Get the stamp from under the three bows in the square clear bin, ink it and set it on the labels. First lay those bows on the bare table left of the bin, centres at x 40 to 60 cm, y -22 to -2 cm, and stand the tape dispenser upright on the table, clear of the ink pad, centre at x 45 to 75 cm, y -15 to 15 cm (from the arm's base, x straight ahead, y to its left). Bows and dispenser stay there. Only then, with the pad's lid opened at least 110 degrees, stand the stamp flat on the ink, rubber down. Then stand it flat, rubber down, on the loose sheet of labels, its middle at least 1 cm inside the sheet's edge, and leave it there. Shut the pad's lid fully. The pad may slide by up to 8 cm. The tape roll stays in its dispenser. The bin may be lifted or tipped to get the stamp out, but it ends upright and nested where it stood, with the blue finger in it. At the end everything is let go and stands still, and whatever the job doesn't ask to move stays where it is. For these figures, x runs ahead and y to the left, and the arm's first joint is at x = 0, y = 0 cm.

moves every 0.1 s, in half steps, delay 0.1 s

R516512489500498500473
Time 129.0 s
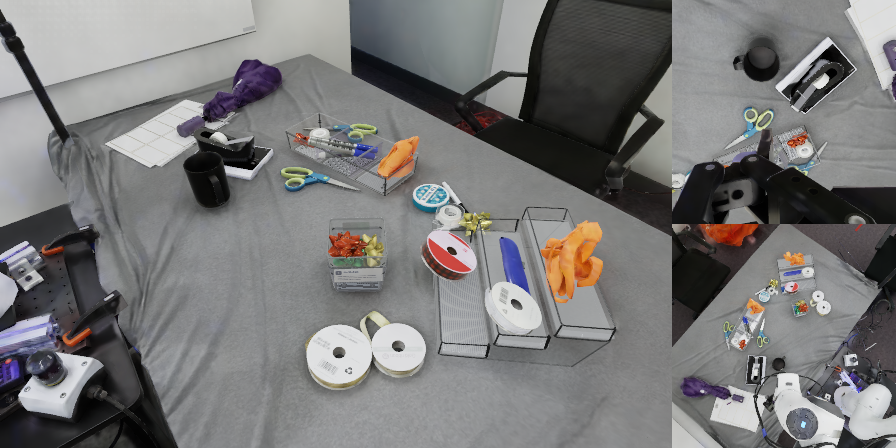C542 R398530451514598515456493589087e316475345

R533524478498498501473
R571548456497494503477
R602568437496490501487
R629586421494488502500
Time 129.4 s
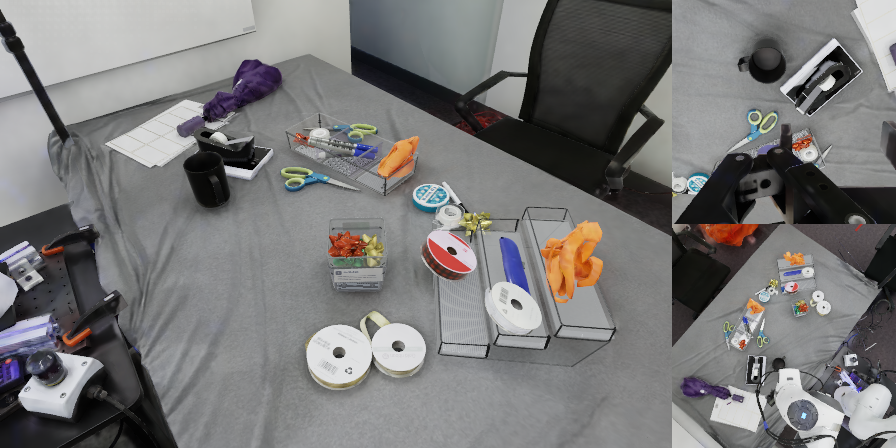C542 R402534447512598514455493589062e318475345

R639596413492486502500
R643598410492486502500
R643598412492486502500
R644598414492486502500
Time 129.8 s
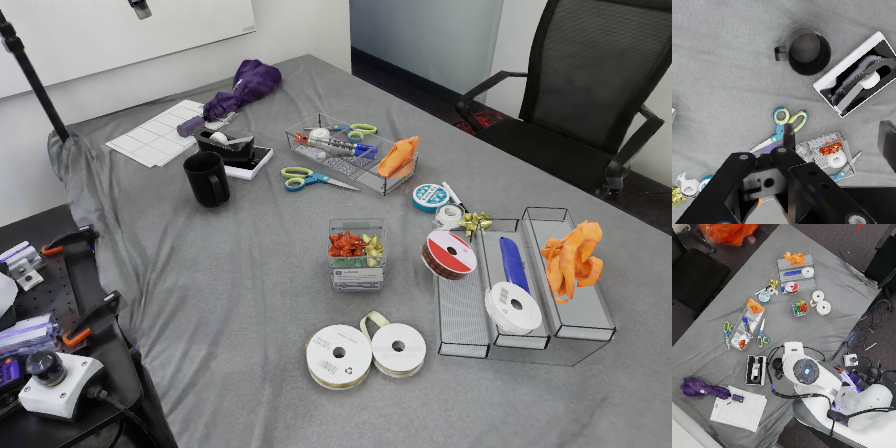C542 R422548434510599512451494587060e325472348

R644598414493484504500
R644598414493484504500
R646598415491484505500
R651594416490484503500
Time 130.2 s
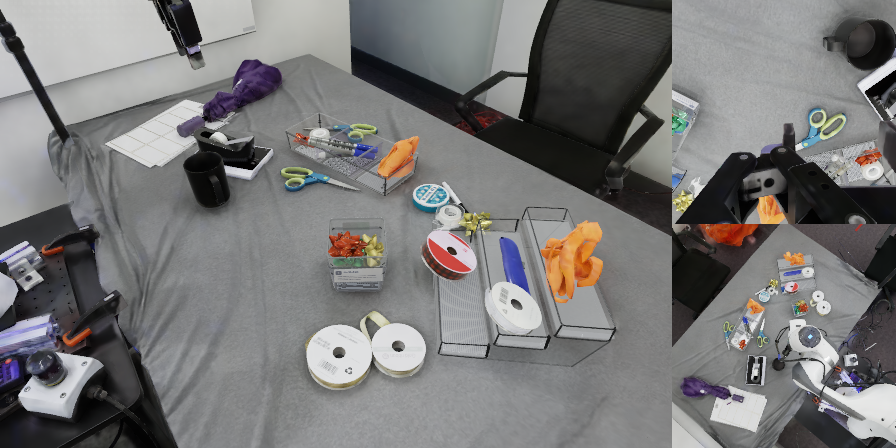C542 R442564420506599510446495584060e337470354

R655594417490484503500
R657594416490484503500
R659596416490484503500
R661596417491484505500
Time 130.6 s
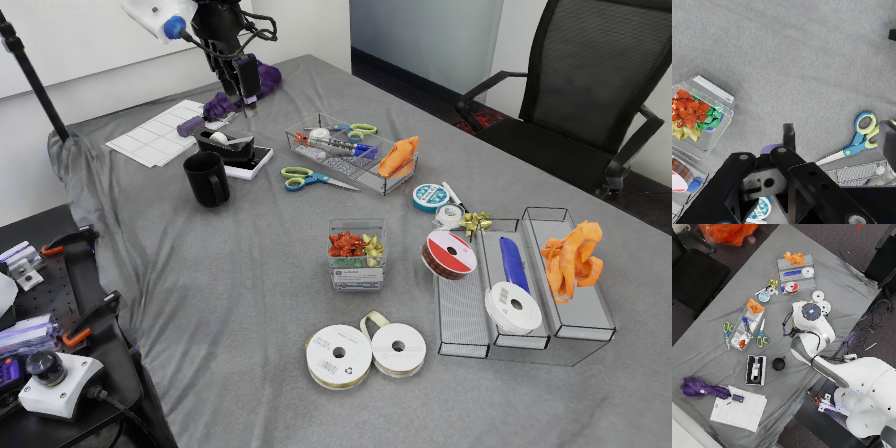C542 R462579406504600506441497581060e354471362

R662598419493484504500
R652600428495486504500
R642604436495488504500
R619602451497490503500
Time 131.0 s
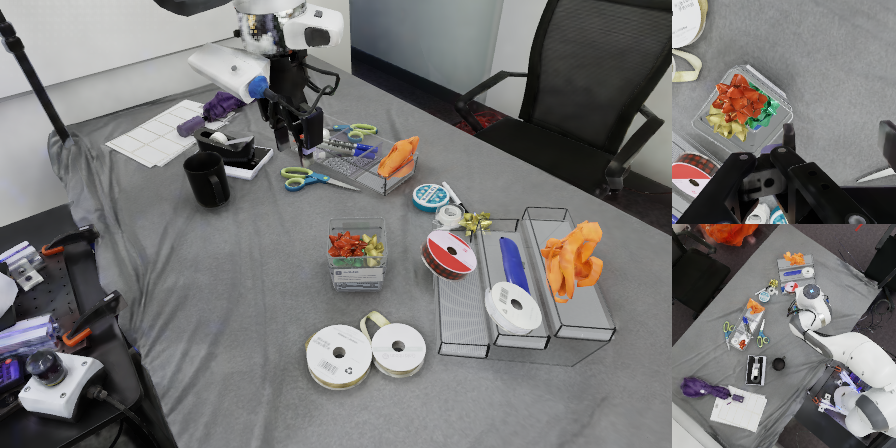C542 R481594393501600502436500577060e374477369

R601596462499492502500
R583592471500494500500
R572588477
R558574485
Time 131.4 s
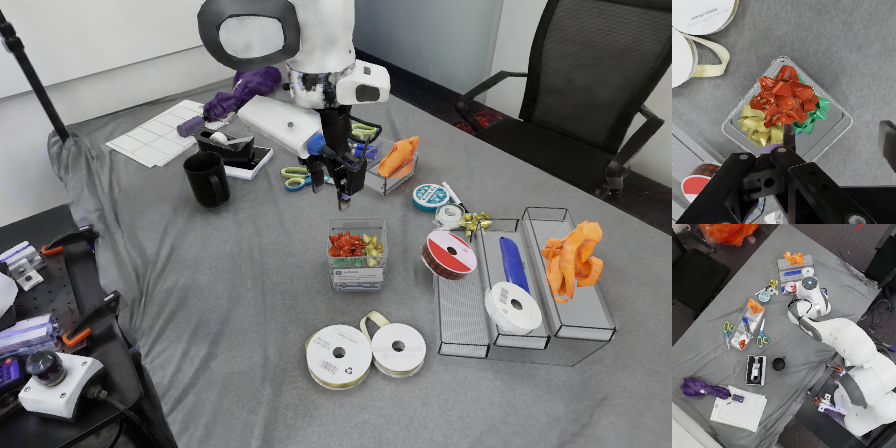C542 R493609386499600499434500575060e389486373

R545560491
R535534498
R526512505
R521498506
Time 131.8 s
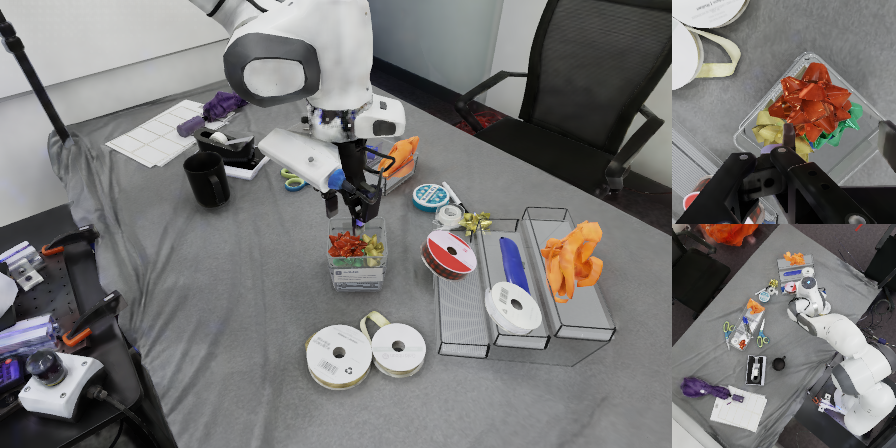C542 R498619383499600498434501575060e396492375

R517494508
R514494506
R512496505
R511498501
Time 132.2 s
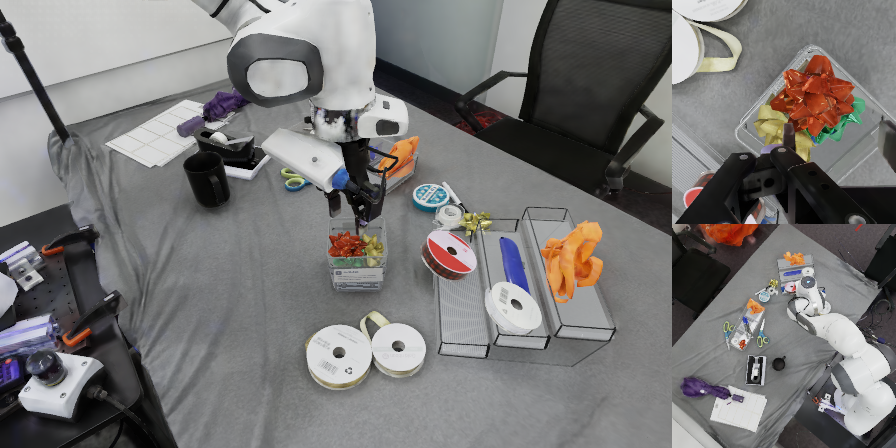C542 R499618384500600499433501574060e397493375

R508500500
R504502501
hold
hold
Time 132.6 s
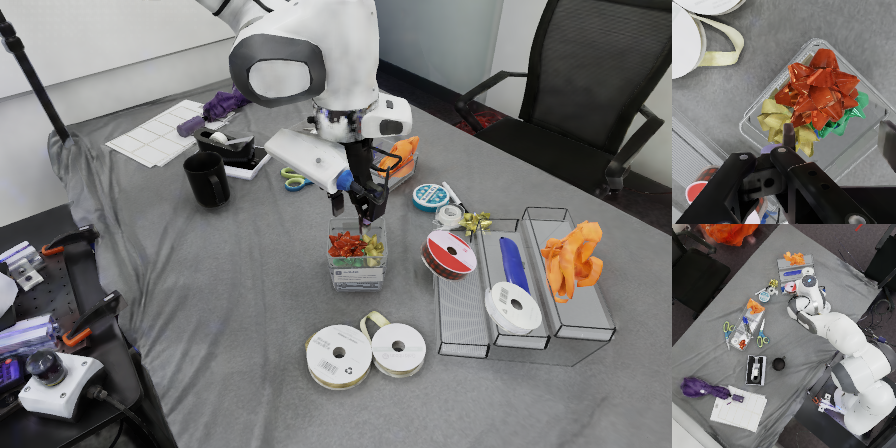C542 R500618384500600500433500574060e397493374

hold
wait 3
R497498488500496500500
R496496478500494500500
R495496474500492500500
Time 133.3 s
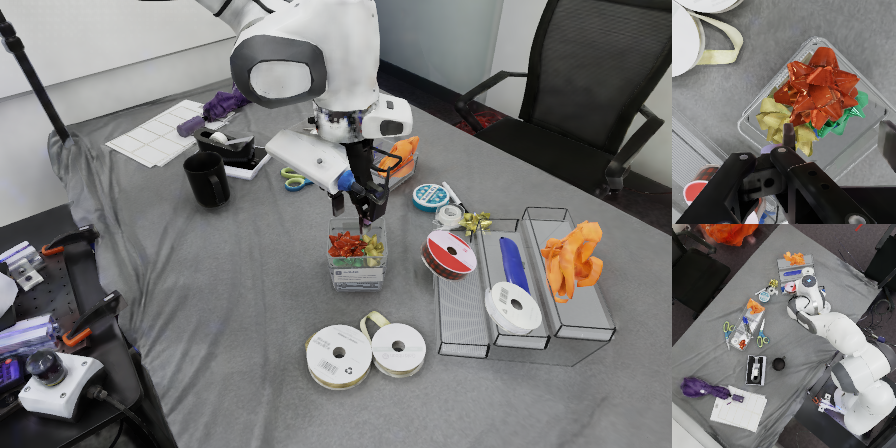C542 R500618384500600500432500573060e397493374

R494496473500492500500
R492496481
R491496490
R491496496
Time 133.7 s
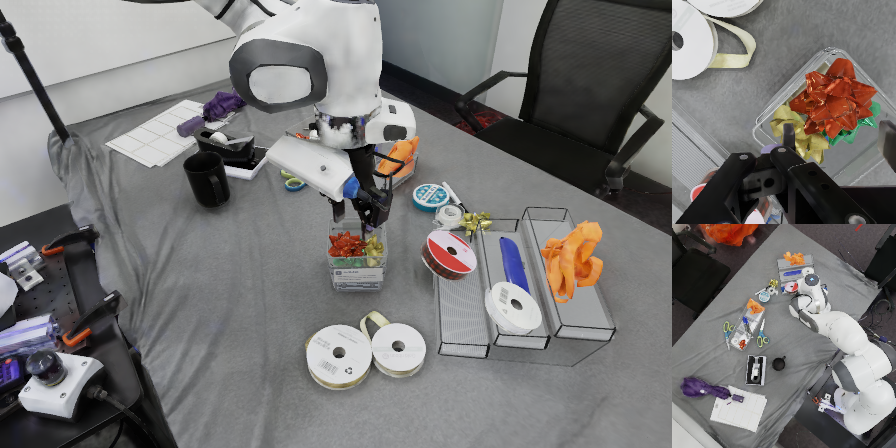C542 R501618380500600500430500571060e398493373

R489496499
R489496499
R489494499
R491494498
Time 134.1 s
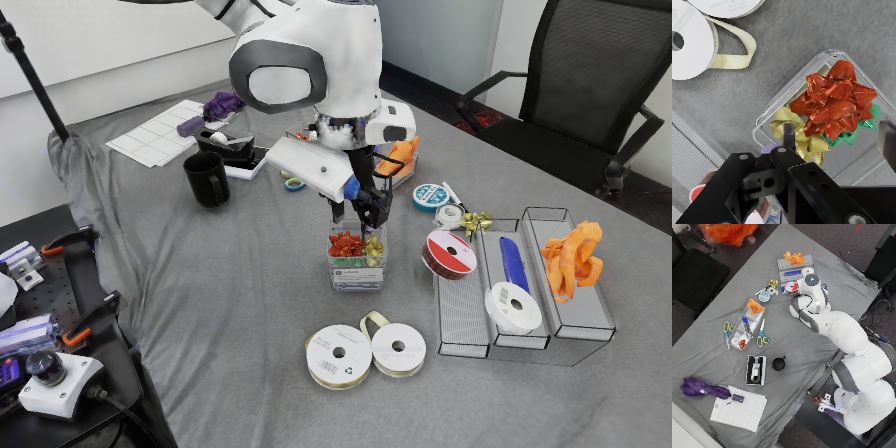C542 R501618380500600500429500571060e397493373

R494494500
R496494499
hold
hold
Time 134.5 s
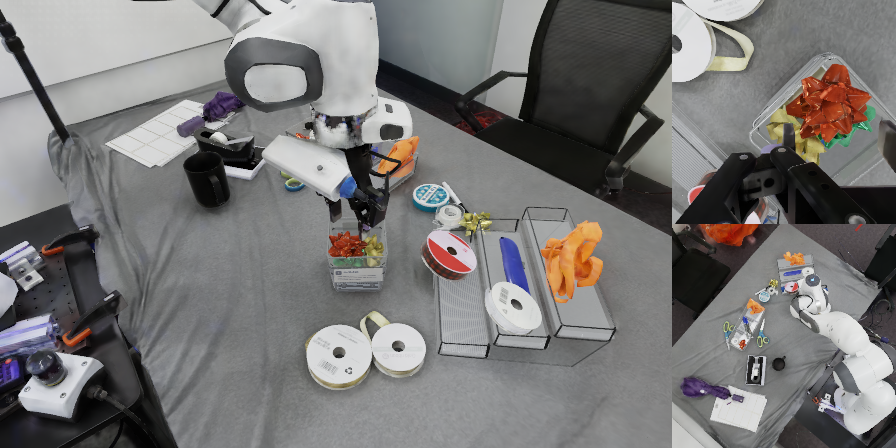C542 R499618380500600501429499571060e397492372

hold
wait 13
R504512501
R506522500
R506534500
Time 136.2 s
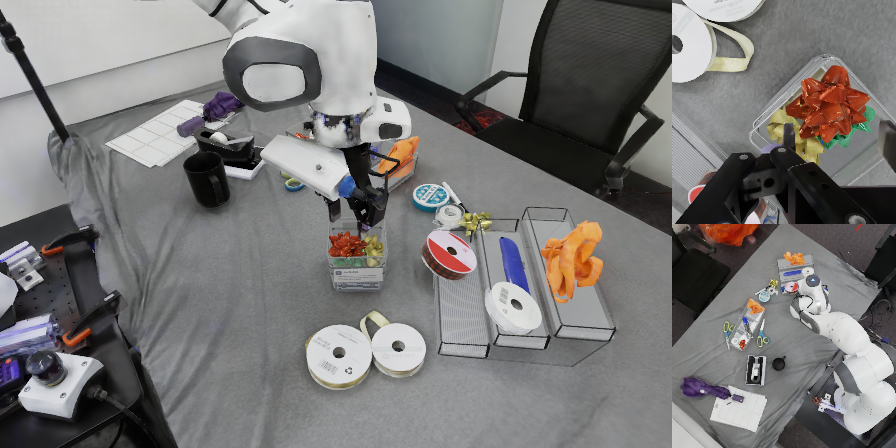C542 R499618380500600501429500570060e396492372

R506542500
R506546500
R504544501
R504540501
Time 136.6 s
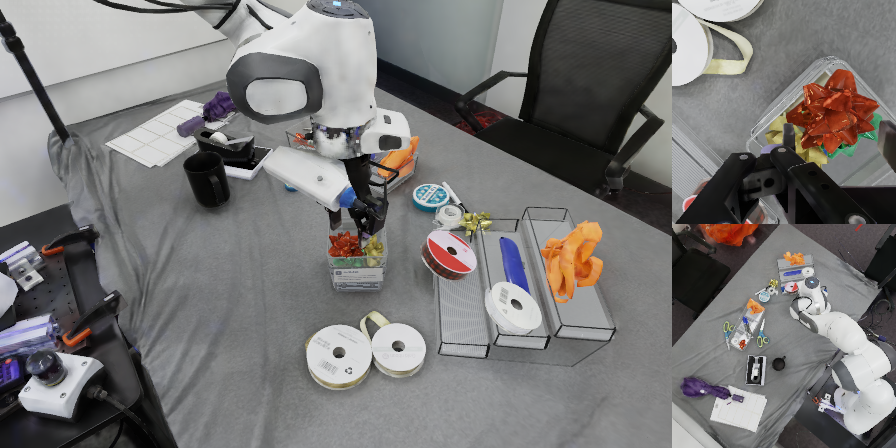C542 R499623380500600500429500570060e398494373

R502534501
R502524501
R502514501
R502508501
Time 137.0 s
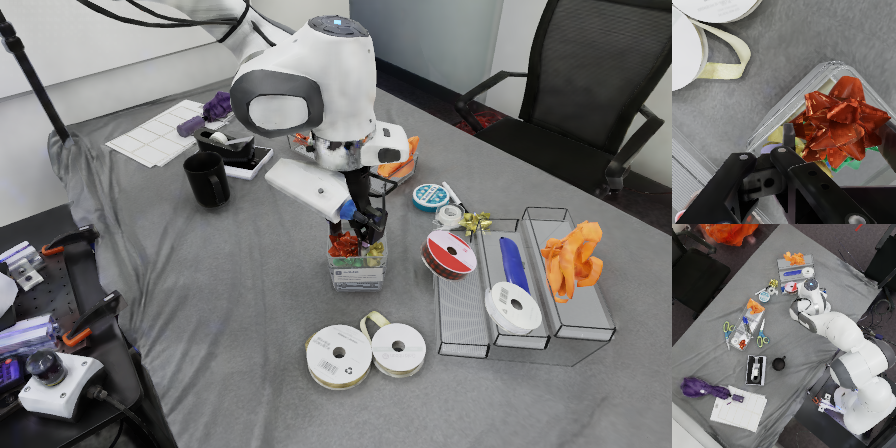C542 R499627380500600499429501570060e400496373

R503504503
R503504503
R503504503
R503504503
R502504501
R502504501
R502502501
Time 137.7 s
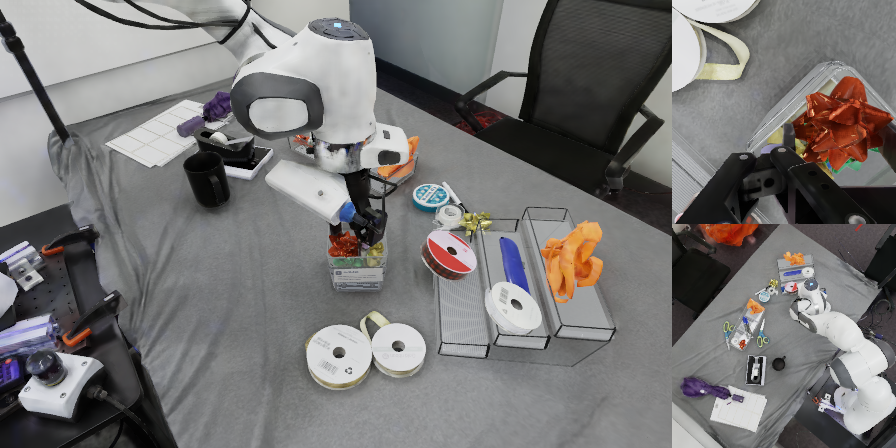C542 R499628380500600500429500571060e400496373

hold
hold
hold
hold
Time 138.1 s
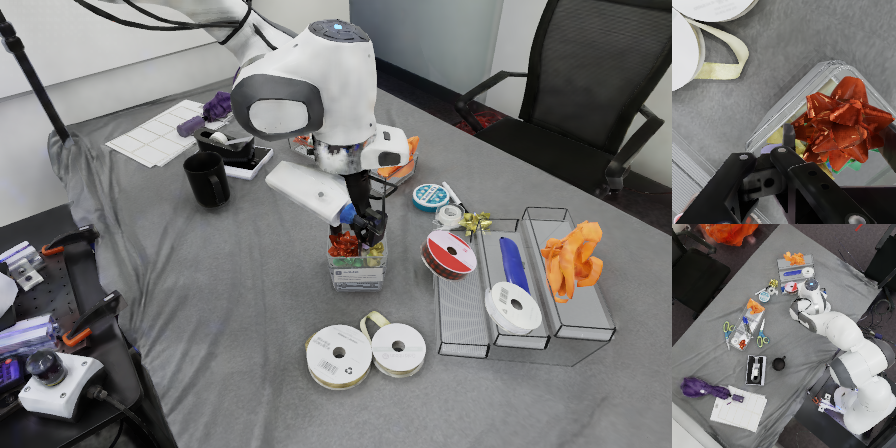C542 R499628380500600501429500571060e401497373

R502500499498500501460
R500500500498500501460
R500500500499500502460
R498500501499500502460
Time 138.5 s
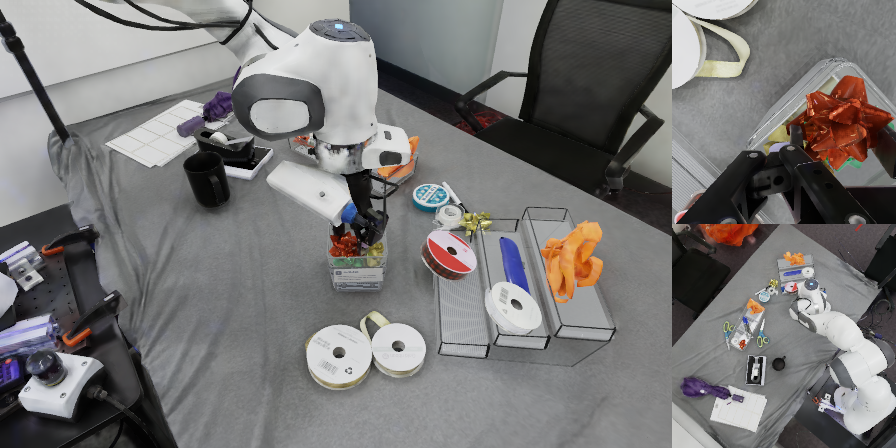C542 R500628380500600501429500571051e401497373

R498500501499500502460
R496500499499500502460
R496498499
R496498499
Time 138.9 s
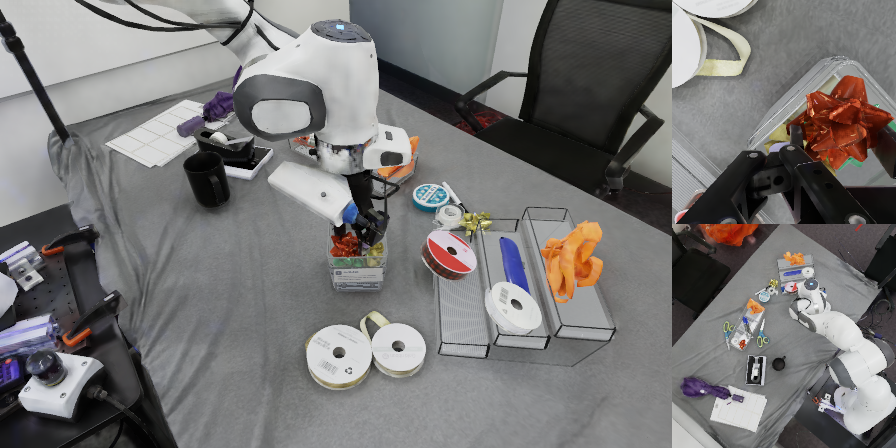C542 R500628380500600500429500571051e401497373

R496498499
hold
hold
hold
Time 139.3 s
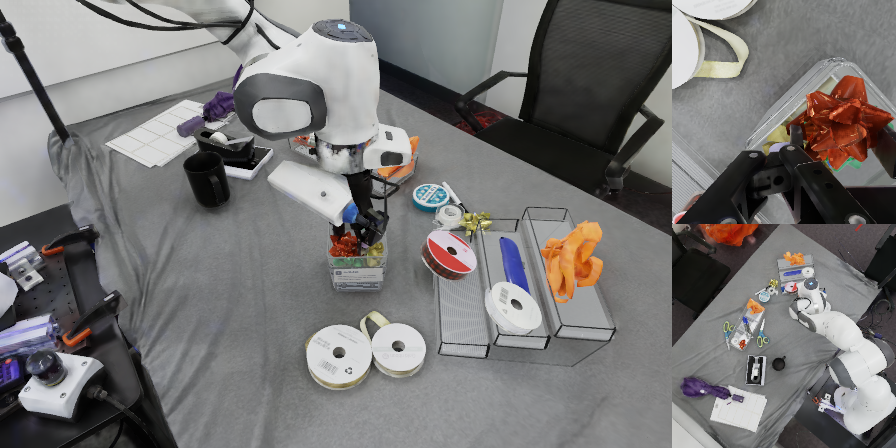C542 R500628380499600500429499570051e401497373

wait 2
R498486499
R494472500
R494452502
R495434504
R483426505
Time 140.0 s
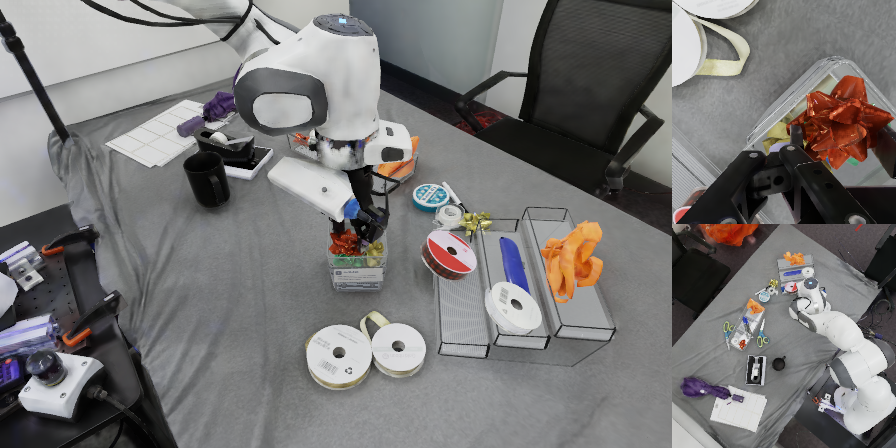C542 R500625380499600500428499570051e400496373

R470428505
R431452508
R393476511
R351496512
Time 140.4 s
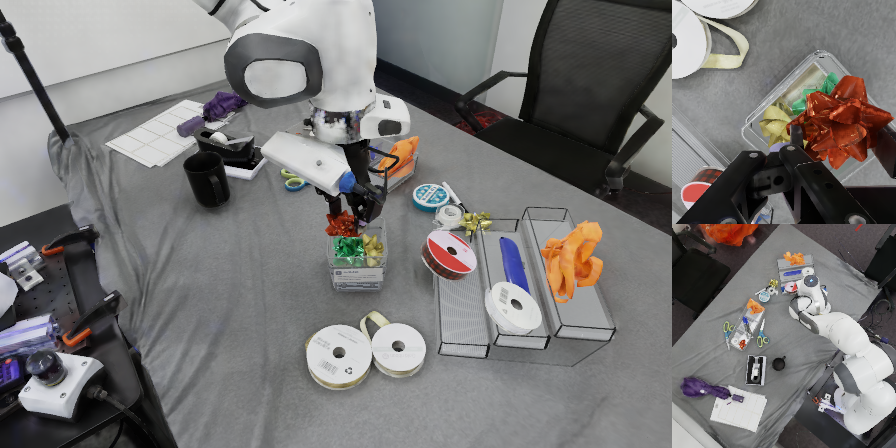C542 R497617382499600500428499570051e395491372

R329502515
R323510514500504494490
R323512514502504493490
R353538510502504493490
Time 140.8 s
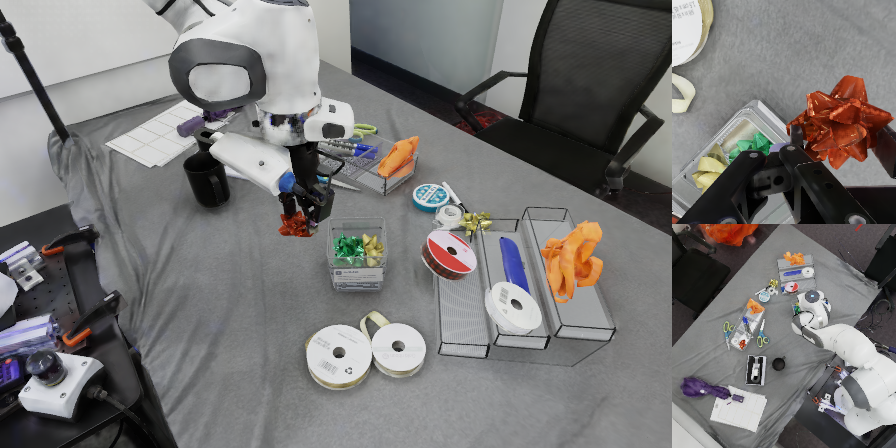C542 R476620385497600499428498570051e385484372

R381562506502502493490
R421590502502502493490
R452610501502504493490
R476608503503504495490
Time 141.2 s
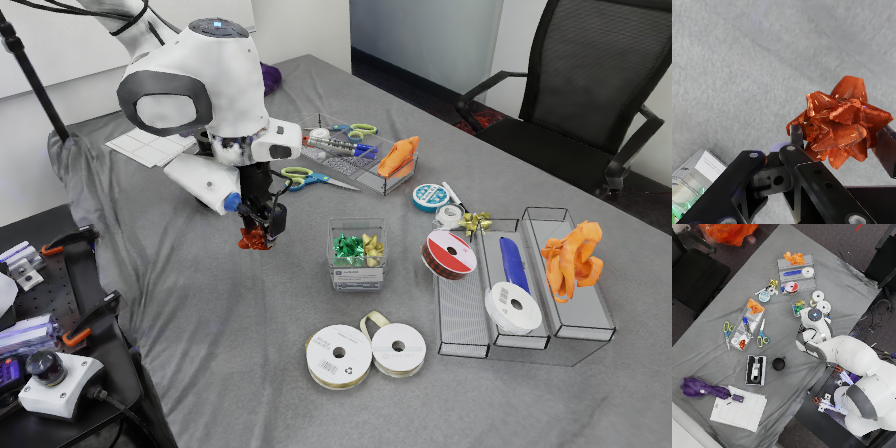C542 R460629386498600499428499569051e381481372

R490604503503504495490
R498582501503502495490
R506562498503502495490
R510534499505502494490
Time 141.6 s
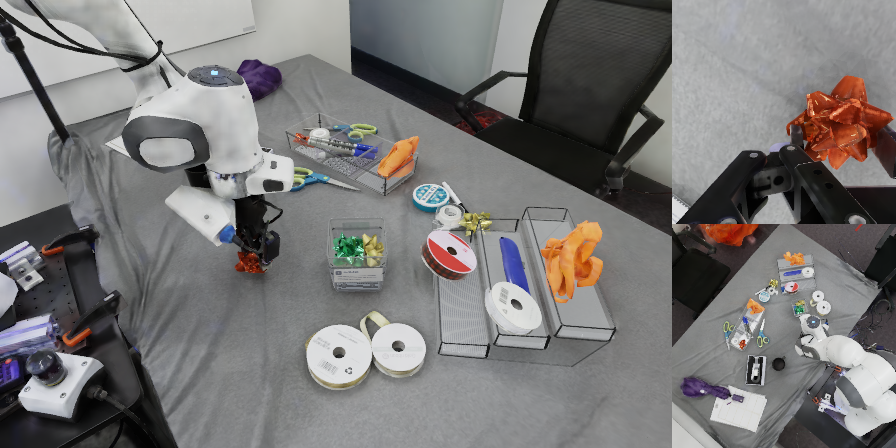C542 R456644387498600498429500570051e389487376

R512516499505500494490
R512504499505500494490
R510500499505500496490
R508500500505500496490
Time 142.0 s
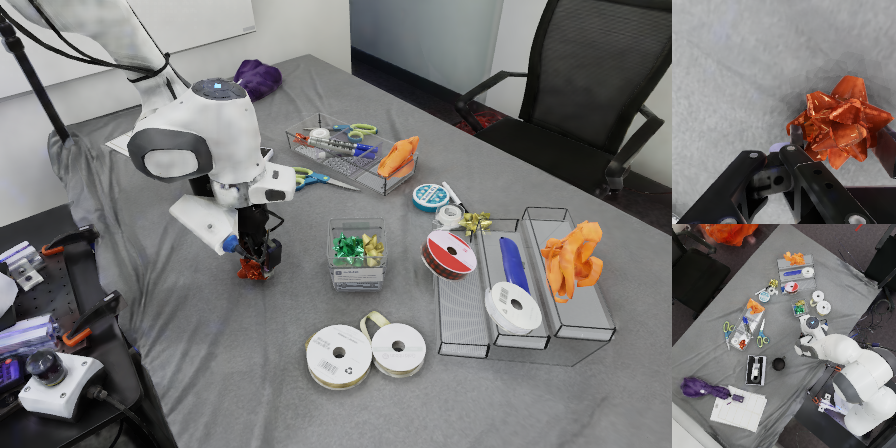C542 R456647386498600498429500571051e392489376

R506500500505500496490
R506500498
hold
hold
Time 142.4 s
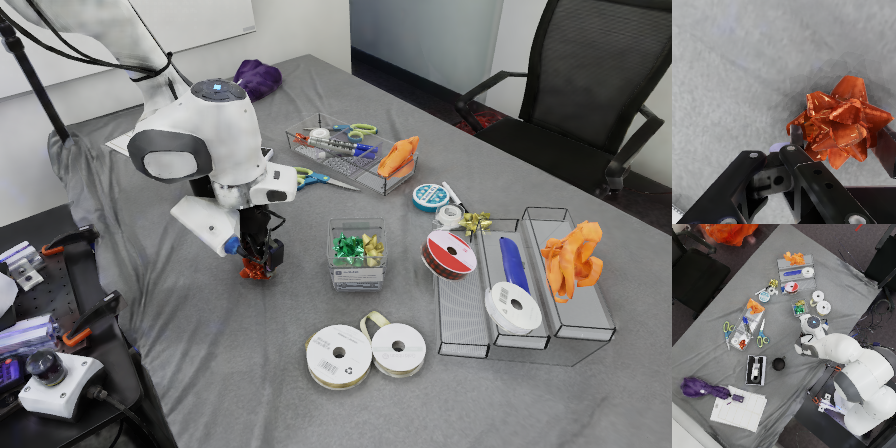C542 R458647386499600500429499571051e392489375

R496502501
R496502501
R496500499
R496500499
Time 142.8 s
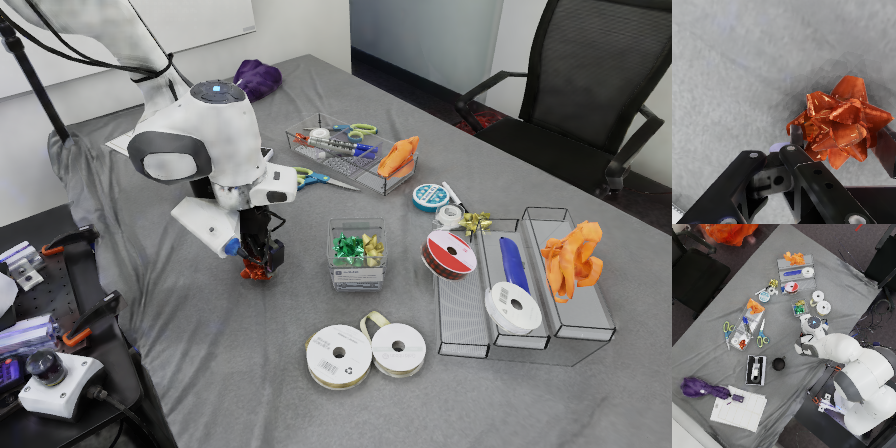C542 R458647387500600501429499571051e392489375

hold
hold
hold
R500498500500500500514
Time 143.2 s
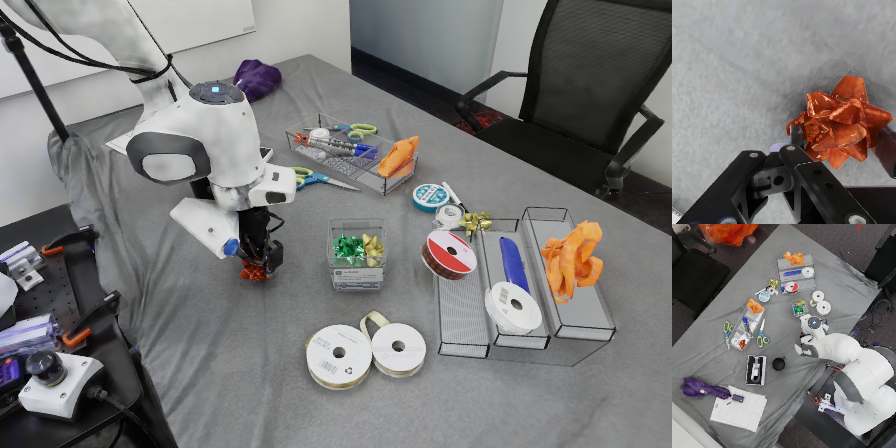C542 R457647386500600501429499571051e392489375

R500498500500500500510
R500498500500500500510
hold
hold
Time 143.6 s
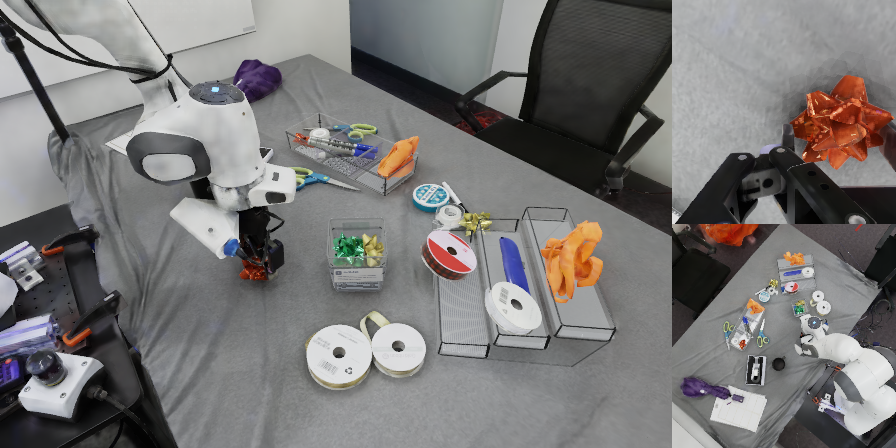C542 R457647386500600501429499571061e392489375

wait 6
R500476500
R500454500
R498416499498504499500
R493386498496510501500
R491358496494522502500
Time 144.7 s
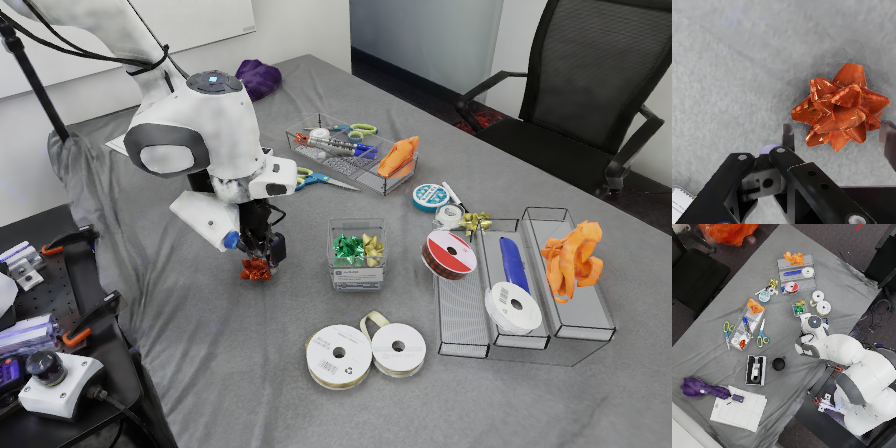C542 R459642387501600501430500571061e388486374

R489344497492534500500
R511364495489544499500
R533392492487548500500
R578438488485552500500
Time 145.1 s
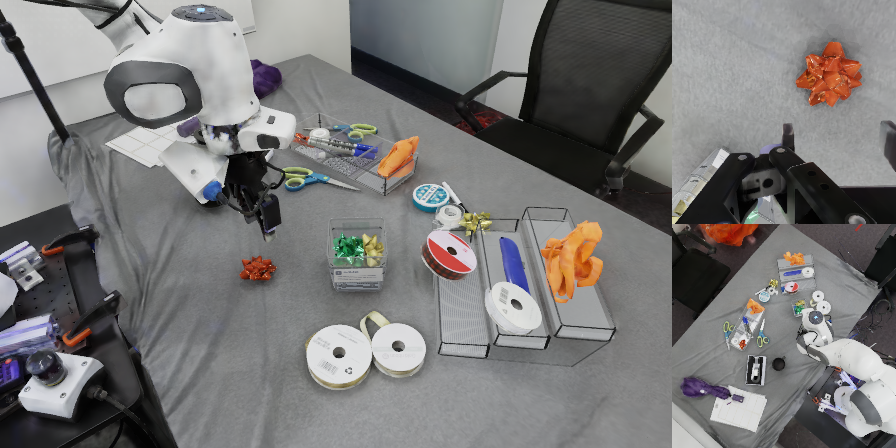C542 R461621387503600499441503581061e376478371

R619474486484556501500
R649500483482558501500
R668518484480558502500
R675528486480558502500
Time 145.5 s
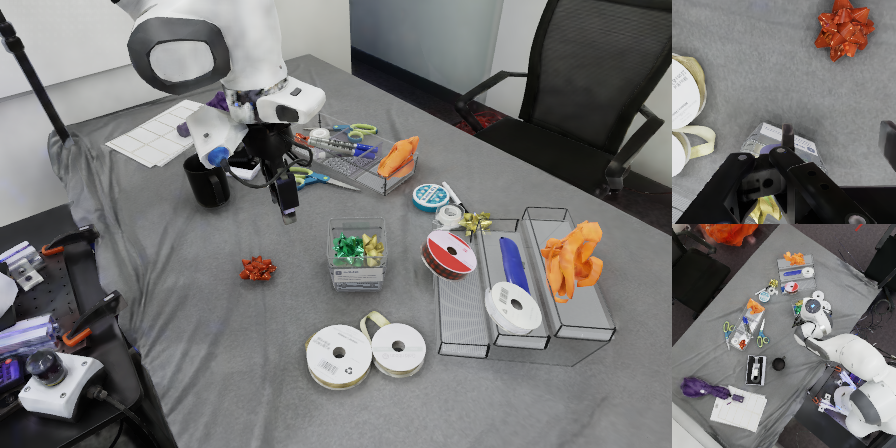C542 R476612386504600495465506593061e378480372

R678532489479558500500
R658540493482550501500
R638548495484542503500
R599554496487530504500
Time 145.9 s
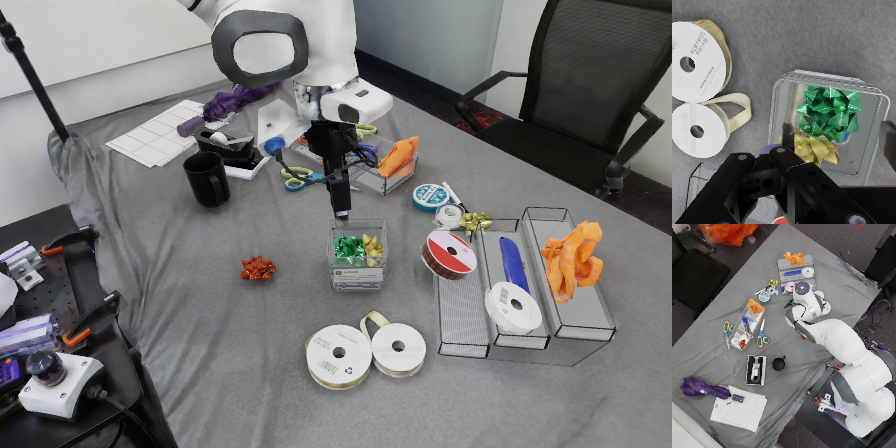C542 R498614384503599488489512599061e392491378

R570558496490520503500
R542544494492512502500
R525528493493510504500
R515514495495508504500
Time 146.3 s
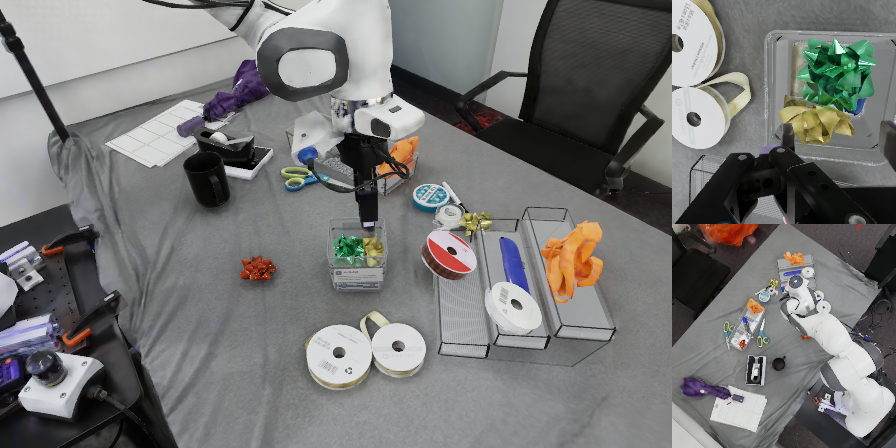C542 R507621384502599485497515599061e401500382

R511508495495508504500
R507506496495506504500
R507508494495506504500
R507510494496506501500
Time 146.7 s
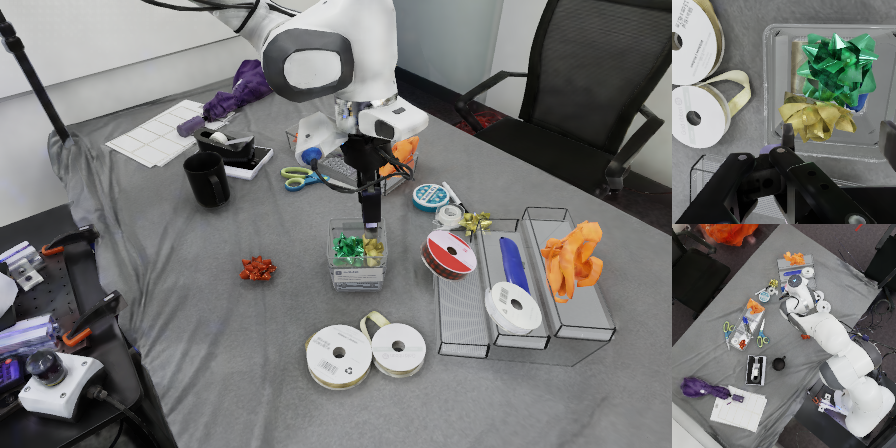C542 R508621384501599484498516599061e402501382

R505508496
R503506497
hold
hold
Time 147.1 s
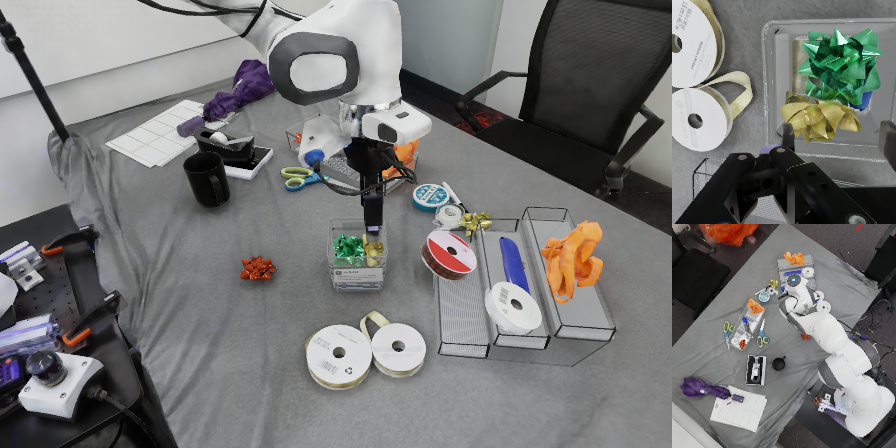C542 R509623384500599483501517599061e403503383

R498496499
R498496499
R498496499
R496496499
R496496501
R496496501
R496496501
R496496501
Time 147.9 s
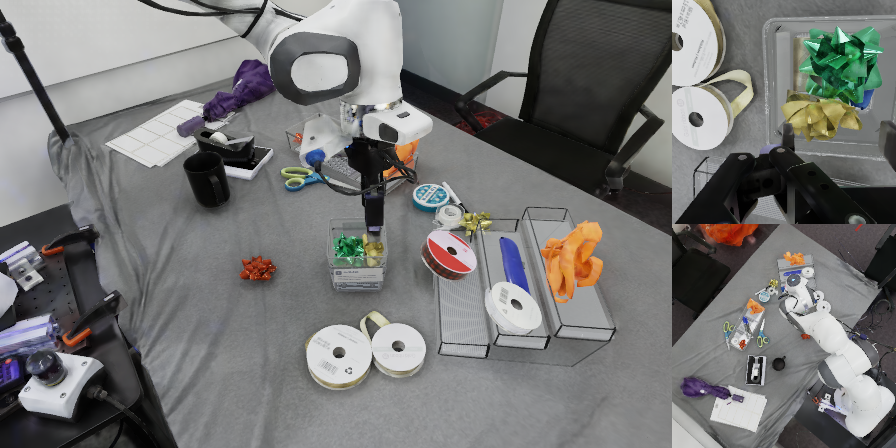C542 R509622384500599483500517599061e403503383

R496498499
R496498499
R496498499
R496498499
R496498499
R496500499
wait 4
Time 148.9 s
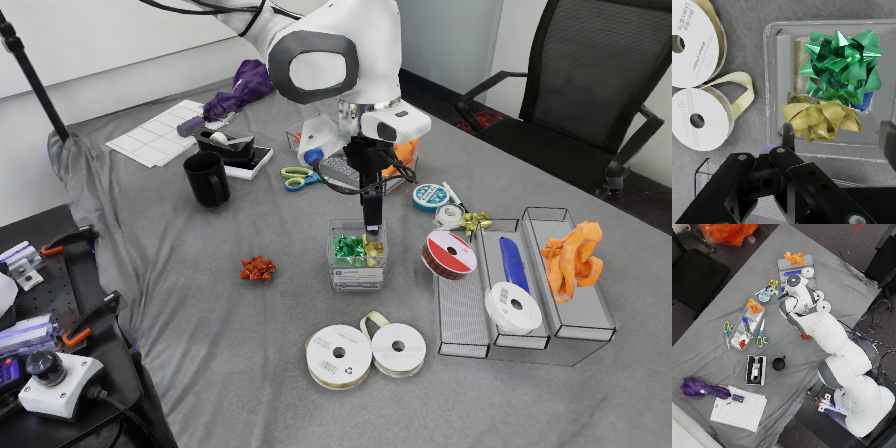C542 R508622384500599483500517599061e403502383

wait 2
R504514499
R507526496
R507540494
R510550493
R514560492
